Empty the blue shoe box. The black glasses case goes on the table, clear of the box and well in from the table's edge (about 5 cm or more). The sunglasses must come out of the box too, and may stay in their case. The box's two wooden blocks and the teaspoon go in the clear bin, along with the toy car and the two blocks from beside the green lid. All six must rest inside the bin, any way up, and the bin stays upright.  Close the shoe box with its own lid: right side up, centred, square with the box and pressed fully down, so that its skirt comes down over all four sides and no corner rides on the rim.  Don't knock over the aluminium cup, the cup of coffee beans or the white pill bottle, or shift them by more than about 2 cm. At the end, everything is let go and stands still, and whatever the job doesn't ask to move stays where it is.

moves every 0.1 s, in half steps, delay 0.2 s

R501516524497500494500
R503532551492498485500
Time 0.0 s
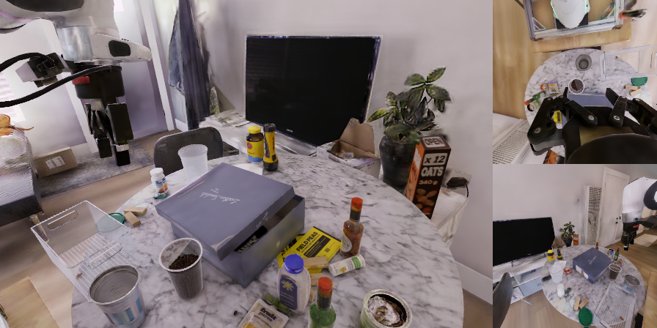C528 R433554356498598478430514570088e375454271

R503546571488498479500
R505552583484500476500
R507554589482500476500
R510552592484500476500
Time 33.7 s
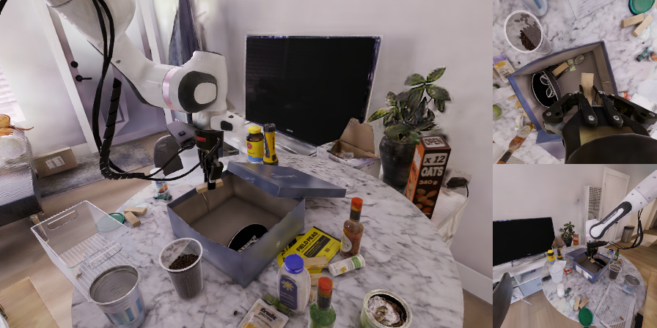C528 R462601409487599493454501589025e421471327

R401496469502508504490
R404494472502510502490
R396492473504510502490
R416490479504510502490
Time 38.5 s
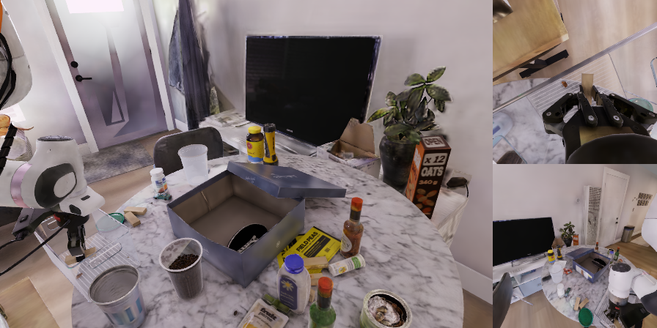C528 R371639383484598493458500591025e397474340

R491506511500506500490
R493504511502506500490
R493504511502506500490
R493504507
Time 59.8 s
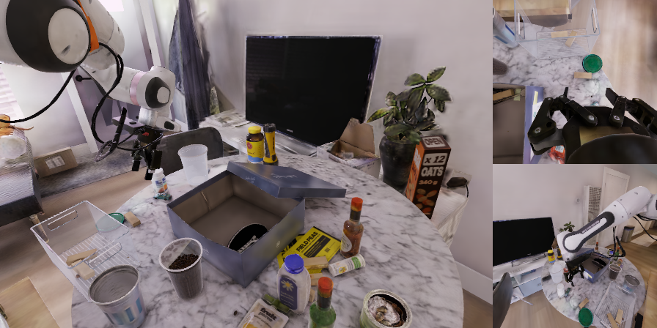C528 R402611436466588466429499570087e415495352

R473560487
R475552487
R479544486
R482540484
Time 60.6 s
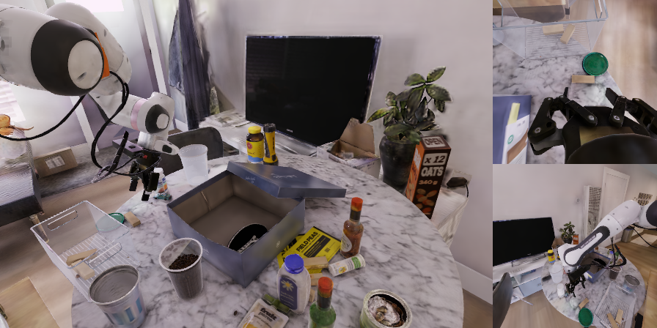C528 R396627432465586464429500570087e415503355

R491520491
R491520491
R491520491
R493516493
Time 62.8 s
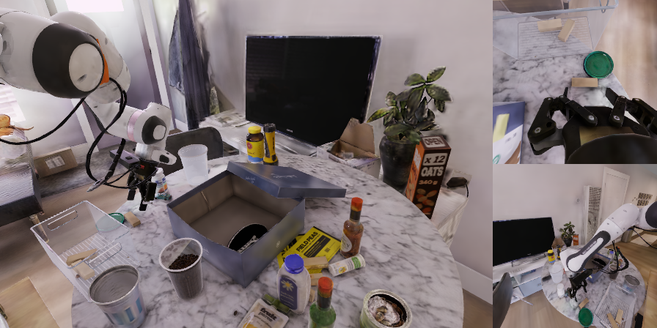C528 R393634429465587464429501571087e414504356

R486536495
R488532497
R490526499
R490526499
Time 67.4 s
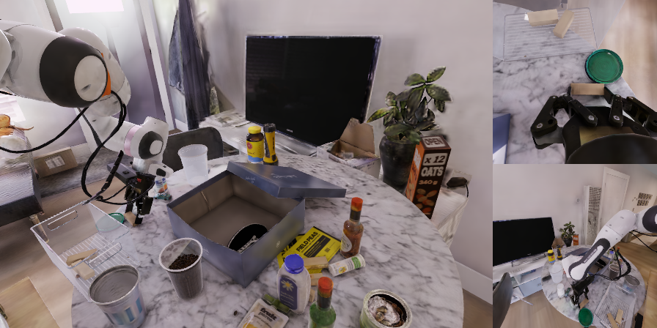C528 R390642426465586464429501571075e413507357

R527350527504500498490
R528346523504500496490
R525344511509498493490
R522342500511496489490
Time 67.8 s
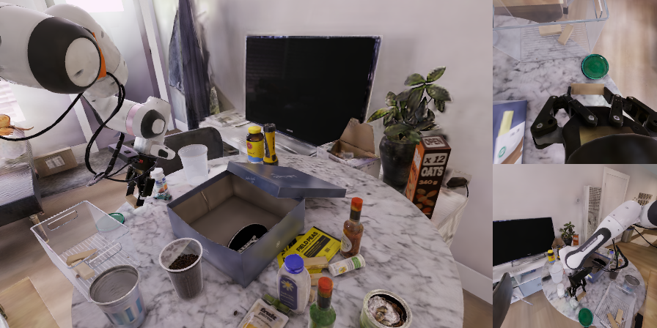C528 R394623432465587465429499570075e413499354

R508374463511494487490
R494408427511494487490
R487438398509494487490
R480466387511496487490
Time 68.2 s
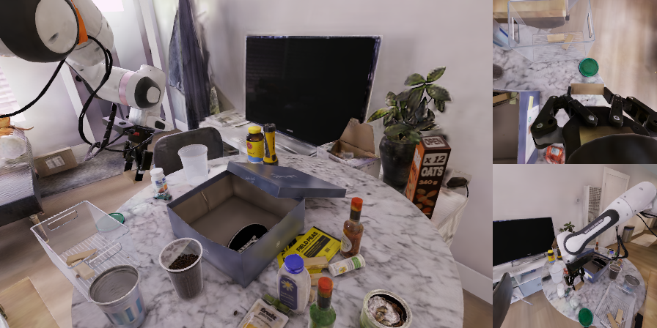C528 R396603433469590469427499568075e411487347

R476482383511498489490
R472490380513498489490
R483490410511498491490
R485490410511498491490
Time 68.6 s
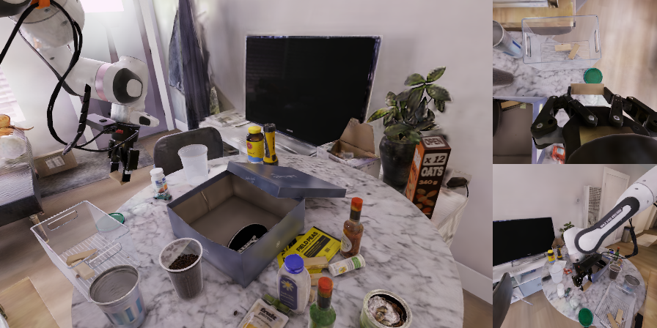C528 R392600421473592470425500566075e408476339

R483486410513498491490
R480488403515498490490
R486486424513500491490
R486484420513498491490
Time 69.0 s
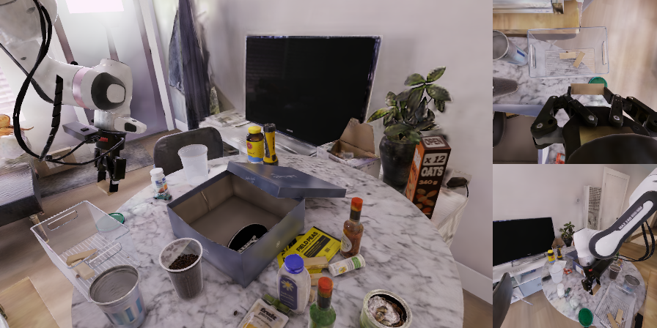C528 R388601409476593472424500565075e404468331

R485484416513498491490
R482486408515498490490
R488486426513498491490
R488496424515498490490
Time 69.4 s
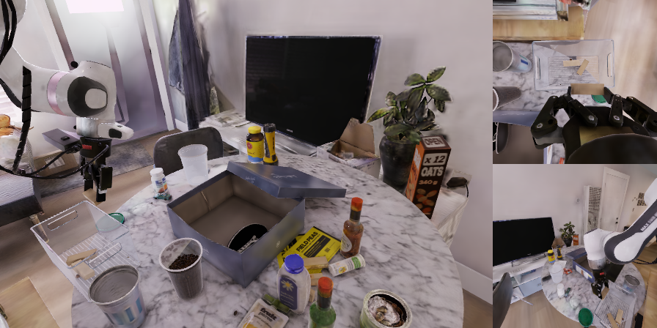C528 R383601397479594474423500564075e400462322

R488506424515498490490
R485516416517496488490
R487538432517496488490
R493558453518496486490
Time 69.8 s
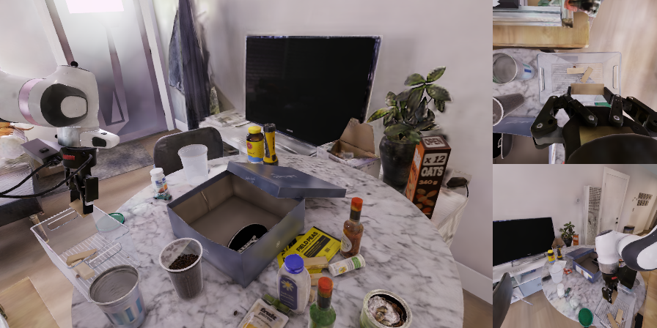C528 R381603387481595477422500563075e396458316

R499572472518496486490
R503584488513496487490
R502594498511498491490
R499584506507502495490
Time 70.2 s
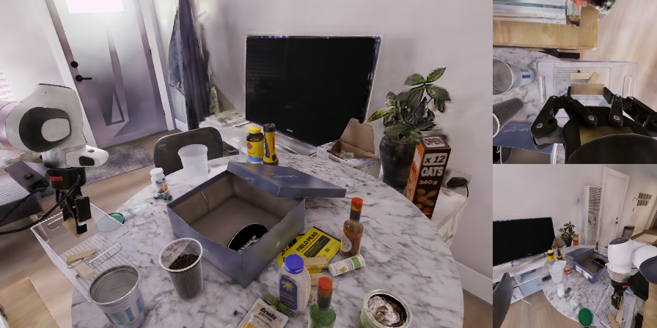C528 R379611379486598482420500560075e395458315

R499580510504502496490
R499570512504502496490
R498560518504502496490
R496550520504502496490
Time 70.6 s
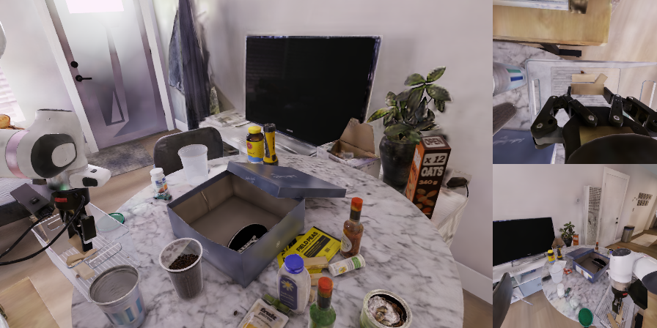C528 R380624377488598484420500559075e399463324

R496538520504504496490
R496530520506502497490
R498524520506502497490
R498522518506502497490
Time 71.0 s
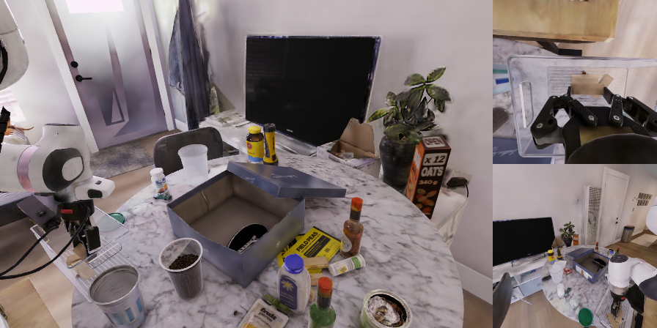C528 R380631377488598483420500560075e401468331

R498520518505502494490
R498520516505502494490
R496520518504502496490
R496516516506502497490
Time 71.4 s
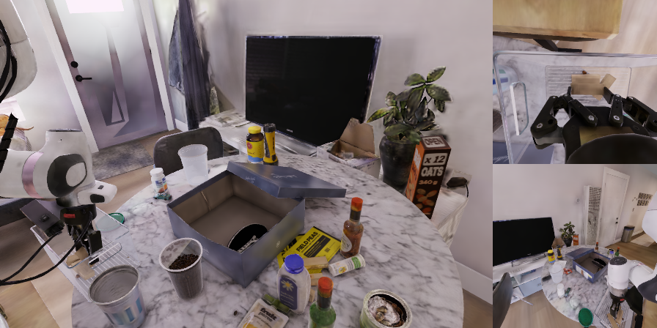C528 R380634377488598484420500560075e401470334

R498510516506502497490
R498506516506502497490
R498502516505502494490
R498500516505502494490
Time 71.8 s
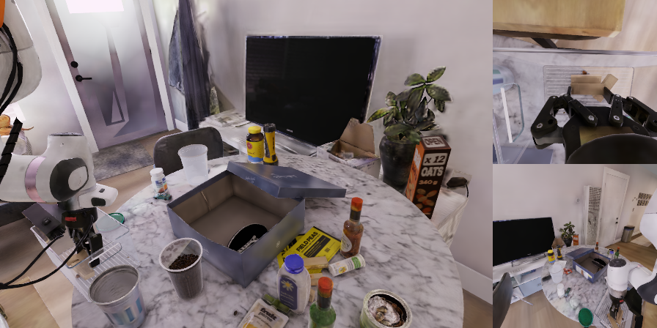C528 R380637377488598484420500560075e401472336

R498498516505502494490
R497498512
R499500508504502498514
R502500502502500500513
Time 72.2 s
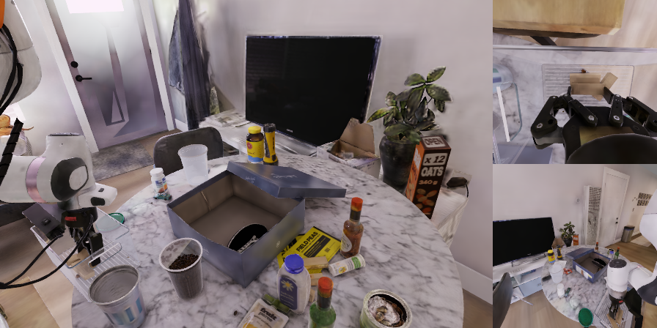C528 R379637379489598485420500560075e401472337

R502500500500500500513
R502500496500500500506
hold
hold
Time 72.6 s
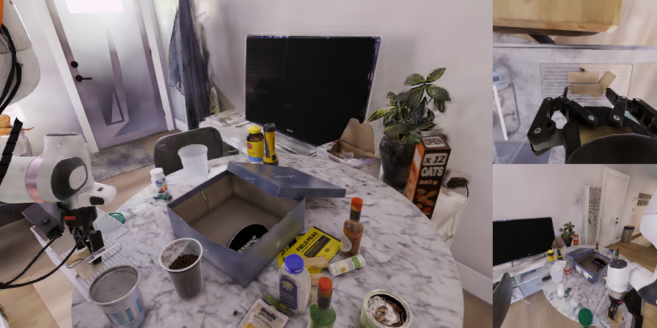C528 R379637380490599486420500560088e400472337

hold
hold
hold
hold
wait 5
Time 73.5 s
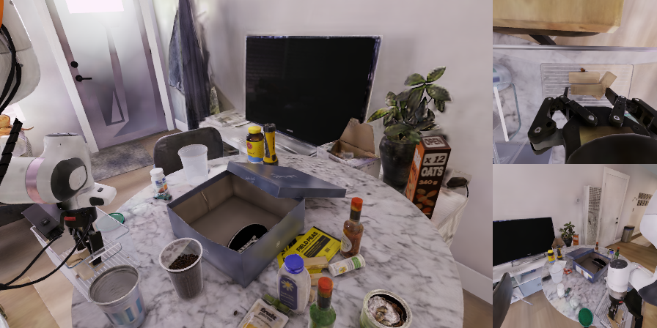C528 R379637379490599486420500561087e400471335

R504460504
R505422509
R507384509502498500500
R510356501502496498500
R511340491511488493500
R510336485521480488500
R516364504524478484500
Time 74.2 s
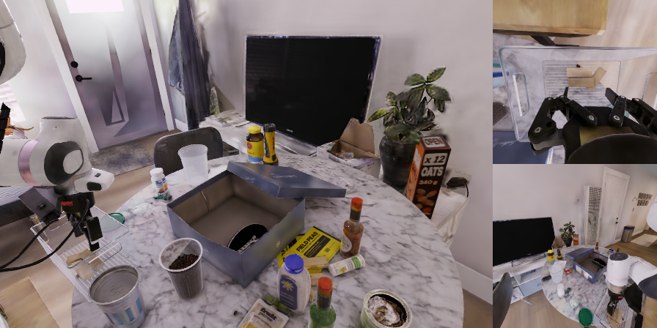C528 R379625383489599489421498561087e399465327

R526394523524478484500
R534424542522480486500
R540456561519480488500
R542478575519480490500
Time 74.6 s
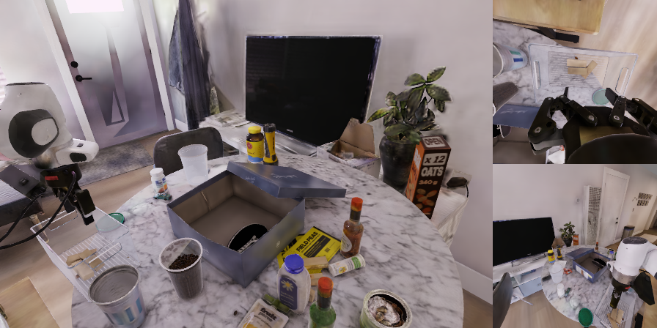C528 R381605388497600502415496553087e392456310

R543492589517482492500
R531498572513488495500
R526504579512490497500
R525506587515490495500
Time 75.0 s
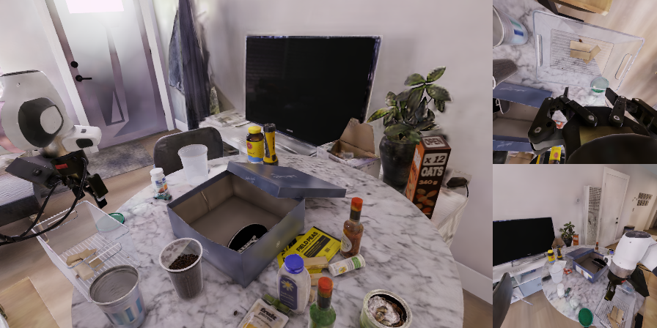C528 R387602396502599511411497545087e393455308

R530504600517488496500
R533506606517488494500
R533508610517488494500
R533508610517488494500
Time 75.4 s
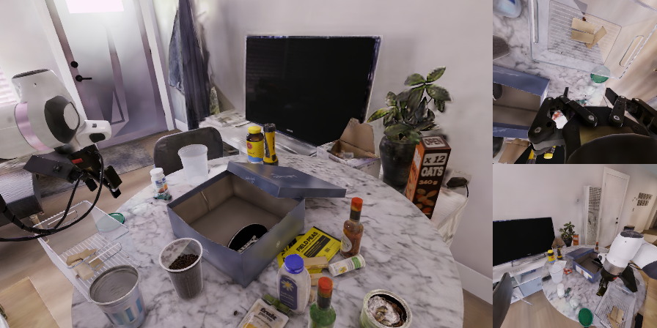C528 R392602407504598520408496539087e396458314

R528514612517486494500
R528518612519486494500
R528522612519486492500
R525540607519486492500
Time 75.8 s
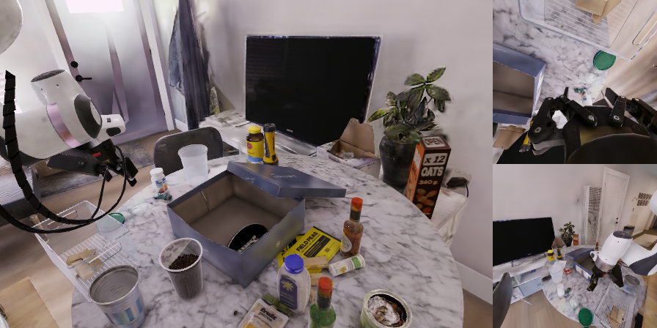C528 R398602420506595529405497532087e400462322

R521556603521484490500
R518568596523484490500
R513584586519486490500
R510592581515488490500
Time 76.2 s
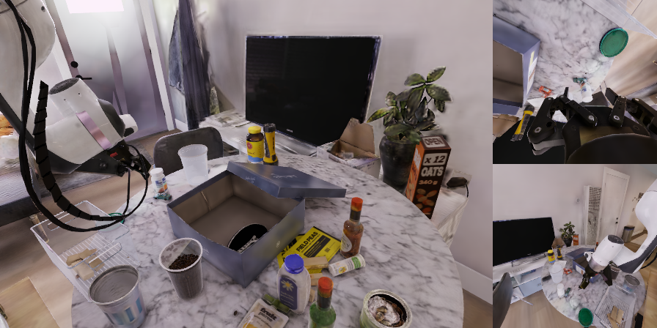C528 R402605433507591540403497525087e400468332

R504592579511490489500
R501572568509490491500
R503562563507494493500
R508552557505496494500
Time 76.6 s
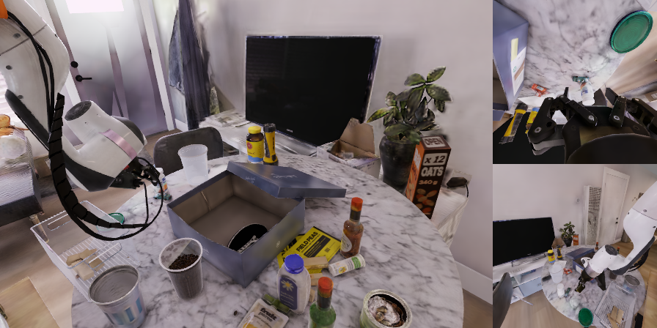C528 R404617440507588547402498520087e388480345

R510544553505500494500
R509536549
R508532543
R506528537
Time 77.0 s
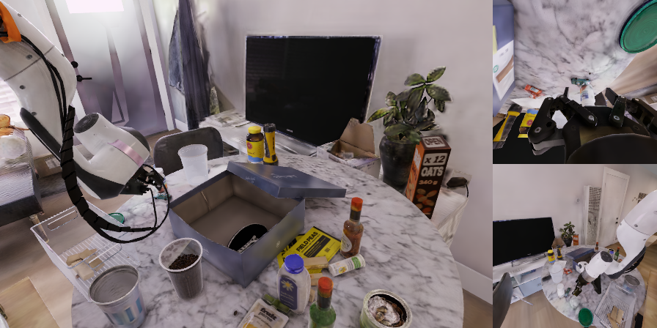C528 R404625445508588548402500518087e384489352

R505526533
R505524533
R505524531
R505522531
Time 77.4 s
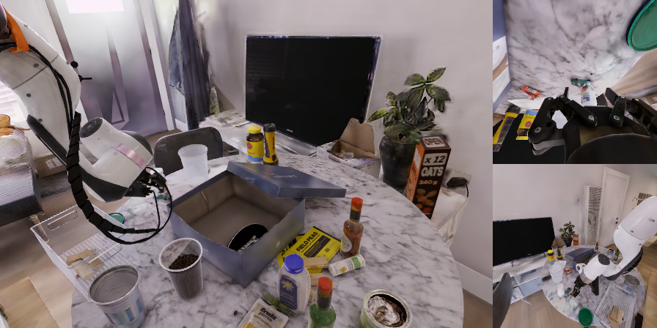C528 R405628447509587548402500518087e383492354

R503518526
R503514524
R502510522
R500508520
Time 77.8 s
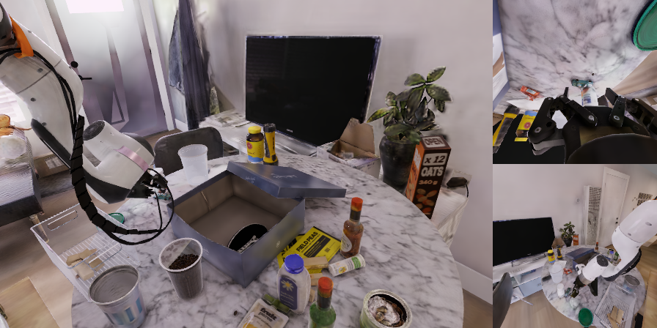C528 R405630449509587548402501518087e383495355

R500506520
R498508518
R498508516
R501506510
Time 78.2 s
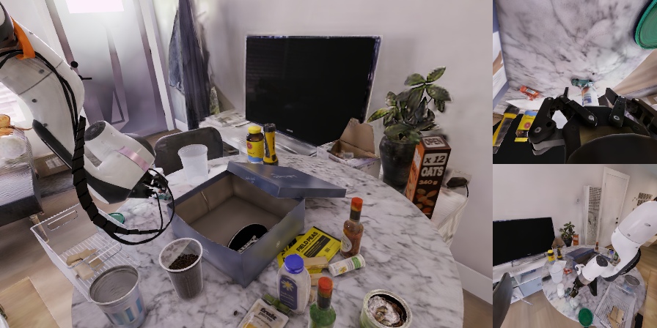C528 R405630450509587549402500519087e383496356

R501504506
hold
hold
hold
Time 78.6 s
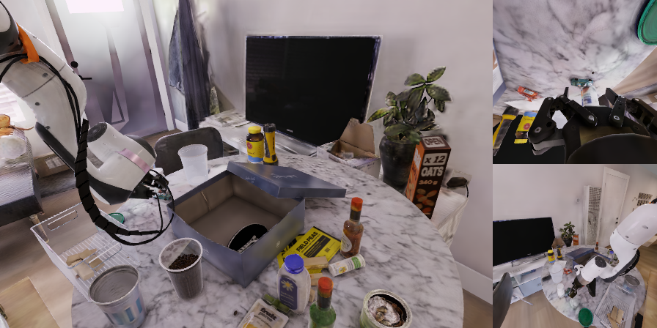C528 R405631452509587549402500519087e384497356

hold
hold
R500498496
R500498496
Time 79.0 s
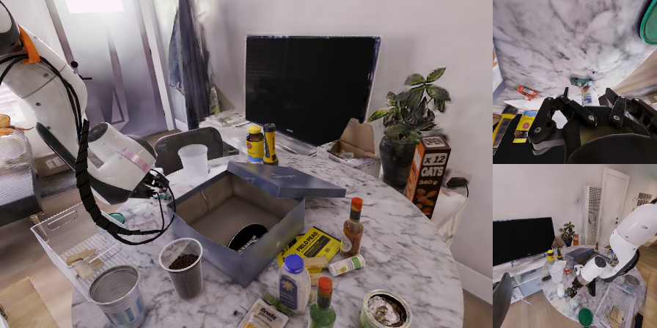C528 R405631452509587549402500518087e384497357

R500498496
R500498496
R500498496
R503518506500506500500
R509532513500512500500
R510546517500514500500
R508546519498512500500
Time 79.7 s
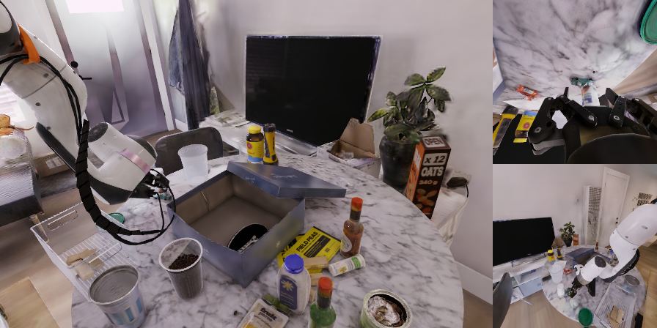C528 R406631452510586549402500519087e384498357

R506542523498508498500
R505536525500506498500
R507530525
R508526523
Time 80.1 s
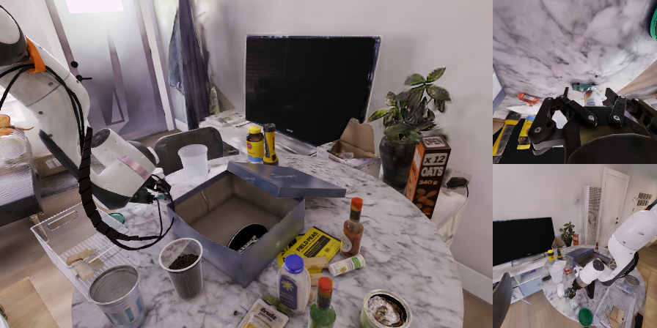C528 R406637453511587548403499524087e383501358

R506526521
R506524521
R506526521
R506526521
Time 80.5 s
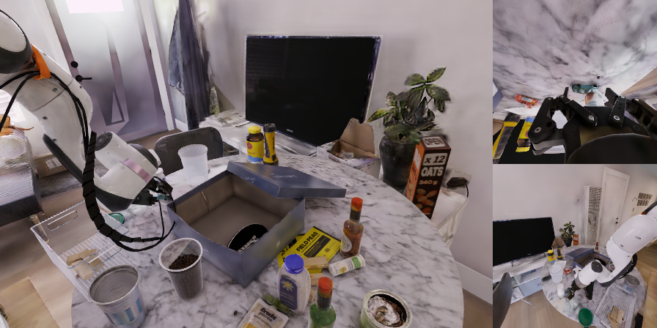C528 R407639455512587548403500525087e384504360

R504522517
R505518515
R503512510
R501510510
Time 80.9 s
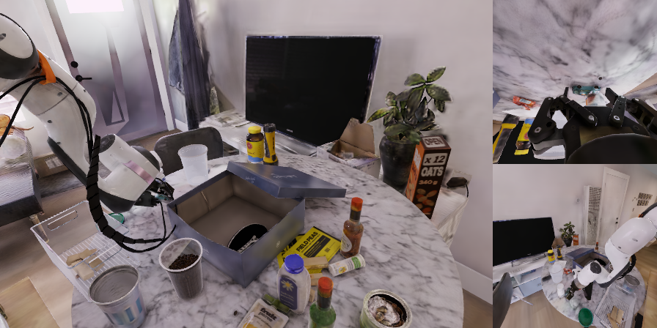C528 R407642456512587548403499525087e384506361

R501508508
R501508508
R501508506
R502508504
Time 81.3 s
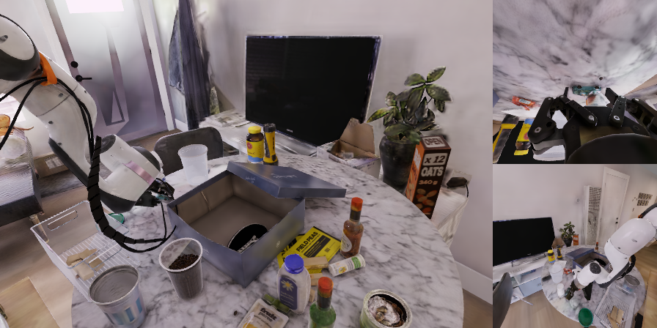C528 R408642457512587548403500525087e384507361

R502506502
R500502502
hold
hold
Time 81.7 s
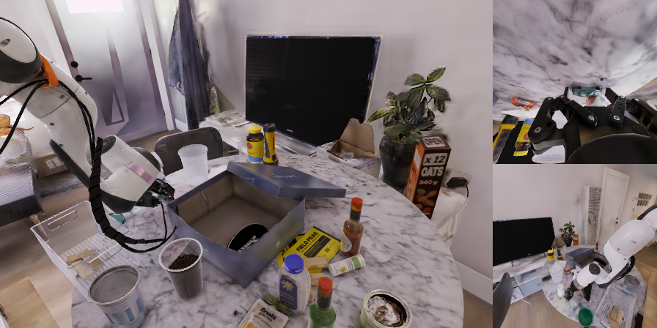C528 R408643458513587548403500525087e384508361

hold
hold
hold
R500498498500500500460
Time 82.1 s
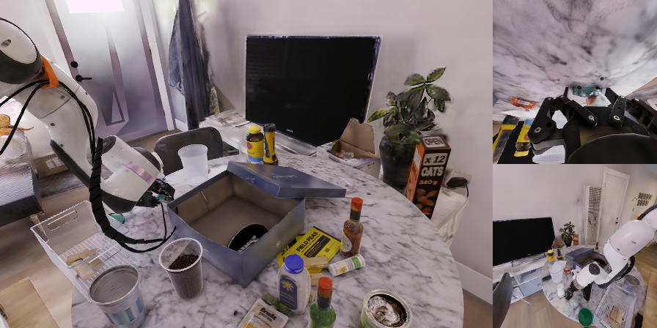C528 R408643458513587548403500526087e384508361

R500498498500500500460
R500498498500500500460
R500498498500500500460
R500500498498500500460
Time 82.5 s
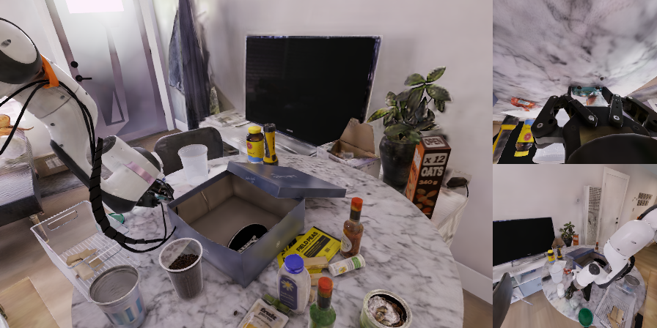C528 R408643458513586548403500526071e384508361

R500500498498500500460
R500500496498500500460
hold
hold
